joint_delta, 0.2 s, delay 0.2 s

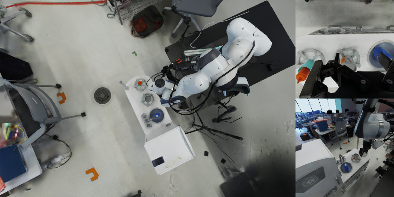R joints 24 59 -15 -110 62 160 -46, 531 49 184, -1 10 -99, -4 99 10, 87. Camera 683 155 1511, -3 -8 -100, -92 40 0

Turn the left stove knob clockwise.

done
